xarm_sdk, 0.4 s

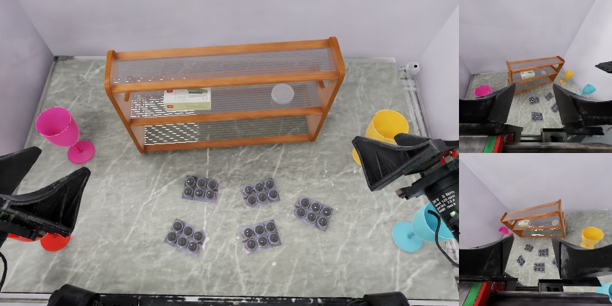R 232 -223 427, 93 36 -3, 31 -86 -41, 90. L 174 228 455, 92 -38 9, -39 -90 19, 89. Camera -4 -7 852, 44 1 -90, 2 -100 -1
right.set_servo_cartesian([231.5, -223.3, 427.0, -94.6, -65.7, -64.9])
right.set_gripper_position(850)
left.set_servo_cartesian([174.2, 228.2, 455.4, 65.1, -78.0, 91.8])
left.set_gripper_position(845)

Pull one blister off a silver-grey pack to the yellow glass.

right.set_servo_cartesian([239.4, -211.6, 400.5, -97.3, -70.0, -56.4])
right.set_gripper_position(742)
left.set_servo_cartesian([188.2, 203.4, 438.0, 67.3, -80.3, 83.0])
left.set_gripper_position(742)
